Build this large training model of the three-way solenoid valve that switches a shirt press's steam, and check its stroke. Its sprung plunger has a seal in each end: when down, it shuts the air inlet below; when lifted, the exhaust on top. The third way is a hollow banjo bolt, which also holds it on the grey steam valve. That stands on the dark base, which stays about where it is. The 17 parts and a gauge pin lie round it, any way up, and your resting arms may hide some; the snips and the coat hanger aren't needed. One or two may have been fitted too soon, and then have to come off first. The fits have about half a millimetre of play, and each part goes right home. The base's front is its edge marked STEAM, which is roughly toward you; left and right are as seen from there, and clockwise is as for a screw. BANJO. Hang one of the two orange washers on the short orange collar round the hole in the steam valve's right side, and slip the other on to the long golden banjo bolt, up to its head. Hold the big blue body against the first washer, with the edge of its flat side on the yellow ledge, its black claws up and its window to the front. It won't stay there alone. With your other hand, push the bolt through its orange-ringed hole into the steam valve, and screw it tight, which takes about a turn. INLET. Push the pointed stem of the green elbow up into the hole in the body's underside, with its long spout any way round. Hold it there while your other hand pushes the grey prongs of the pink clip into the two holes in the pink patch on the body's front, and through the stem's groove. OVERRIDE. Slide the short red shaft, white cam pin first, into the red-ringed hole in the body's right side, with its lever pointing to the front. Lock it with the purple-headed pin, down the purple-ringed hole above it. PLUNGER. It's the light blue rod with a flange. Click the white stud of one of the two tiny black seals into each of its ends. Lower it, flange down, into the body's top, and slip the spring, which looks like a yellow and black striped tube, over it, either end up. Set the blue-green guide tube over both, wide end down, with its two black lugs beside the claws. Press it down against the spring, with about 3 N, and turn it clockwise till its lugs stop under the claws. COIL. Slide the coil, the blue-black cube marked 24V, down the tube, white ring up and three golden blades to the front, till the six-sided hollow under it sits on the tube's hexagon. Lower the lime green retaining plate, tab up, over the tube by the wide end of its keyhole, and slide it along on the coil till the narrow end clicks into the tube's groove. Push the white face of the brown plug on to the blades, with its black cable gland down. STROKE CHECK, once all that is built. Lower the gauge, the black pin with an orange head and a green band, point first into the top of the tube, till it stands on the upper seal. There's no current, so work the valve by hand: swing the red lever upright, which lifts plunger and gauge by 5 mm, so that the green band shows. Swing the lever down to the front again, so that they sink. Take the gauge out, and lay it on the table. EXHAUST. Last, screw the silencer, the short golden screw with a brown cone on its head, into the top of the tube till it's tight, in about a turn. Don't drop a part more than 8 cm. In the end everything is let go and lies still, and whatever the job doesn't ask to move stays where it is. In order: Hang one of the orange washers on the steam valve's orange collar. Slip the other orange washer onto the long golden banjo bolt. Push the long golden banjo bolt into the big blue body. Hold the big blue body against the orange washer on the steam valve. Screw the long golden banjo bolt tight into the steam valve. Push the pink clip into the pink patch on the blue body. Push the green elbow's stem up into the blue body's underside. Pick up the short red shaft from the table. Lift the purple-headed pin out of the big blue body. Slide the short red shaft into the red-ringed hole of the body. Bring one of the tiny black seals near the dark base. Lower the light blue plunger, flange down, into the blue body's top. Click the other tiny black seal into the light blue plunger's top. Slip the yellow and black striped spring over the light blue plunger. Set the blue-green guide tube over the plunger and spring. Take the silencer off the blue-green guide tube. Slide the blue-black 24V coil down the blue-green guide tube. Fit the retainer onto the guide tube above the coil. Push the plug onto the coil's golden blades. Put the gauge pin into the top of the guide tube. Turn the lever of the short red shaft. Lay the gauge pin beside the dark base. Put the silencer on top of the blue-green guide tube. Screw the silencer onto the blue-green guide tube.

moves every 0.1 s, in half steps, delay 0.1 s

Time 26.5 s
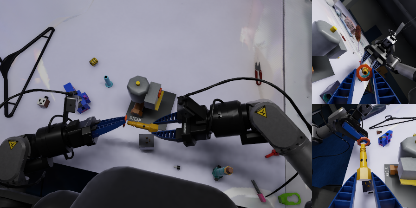C569 R499653286409542501512524596029e599623231 L479646289596497528513416447033e402654206

L511502495
L512502497
L508502498
L508502498
L510502497
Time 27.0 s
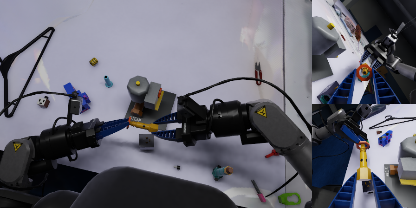C569 R499653286409542501512524596029e599623231 L482647289596497528513416447033e403655205

L512502497
L508500498
L508500498
L510502499
L514502498
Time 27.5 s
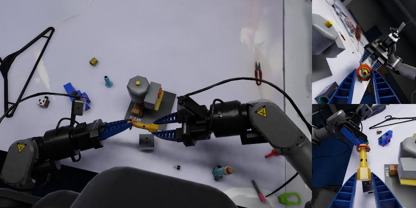C569 R499653286409542501512524596029e599623231 L484648288596497528513416447033e404655205

L510500497
L508500498
L510500497
L512500497e495496497
L508500498e491494498
